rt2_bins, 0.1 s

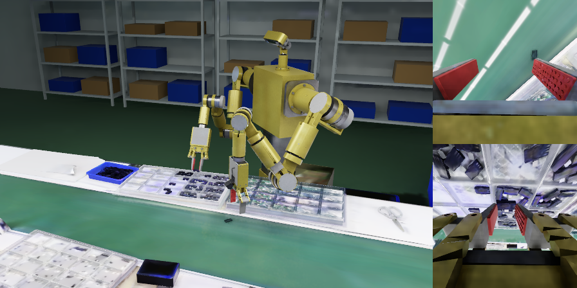R 420 -52 87, 30 42 -86, -83 56 -2, 30. L 408 429 113, 0 -1 -100, -1 -100 1, 83. Camera 958 1672 870, -33 -88 -34, -94 35 0

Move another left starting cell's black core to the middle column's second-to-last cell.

0 143 136 123 128 128 130 171 128 128 128 128 128 128 0
